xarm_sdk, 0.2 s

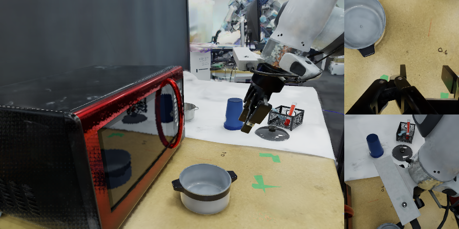R 533 28 153, 37 8 -93, 50 -85 13, 55. Camera 316 577 394, 61 -71 -35, -77 -64 -4
arm.set_servo_cartesian([533.5, 28.2, 153.3, 172.2, -20.6, 33.3])
arm.set_gripper_position(523)

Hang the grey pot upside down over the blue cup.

arm.set_servo_cartesian([518.4, 56.9, 134.5, 176.4, -20.1, 40.1])
arm.set_gripper_position(529)
